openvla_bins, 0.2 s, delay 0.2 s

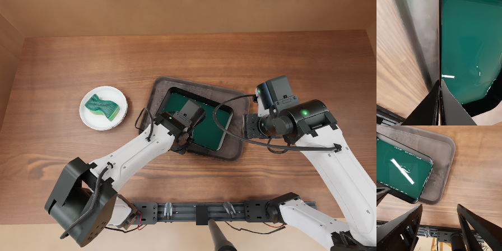R 204 9 641, -6 8 99, 100 -3 6, 64. L -19 47 750, 9 16 98, 37 -92 11, 3. Camera 794, -1 -31 -95

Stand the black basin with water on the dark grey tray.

128 128 128 128 128 128 173 129 129 134 129 128 128 0
